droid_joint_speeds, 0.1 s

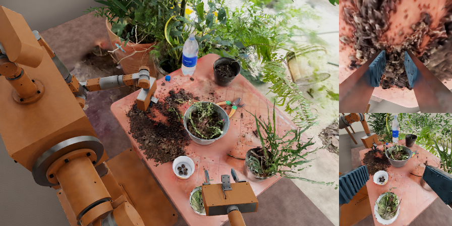R joints 104 -73 -55 -104 73 110 -60, 386 -343 296, 44 75 -50, 86 -50 0, 88. L joints -99 -97 123 -91 0 103 21, 414 215 21, 0 0 -100, -82 -57 0, 29. Camera 67 -482 1189, 30 43 -85, 82 -57 0

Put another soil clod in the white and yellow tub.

[0.00, 0.00, 0.00, 0.00, 0.00, 0.00, 0.00, 0.00, 0.00, 0.00, 0.00, 0.00, 0.00, 0.00, 0.00, 0.83]
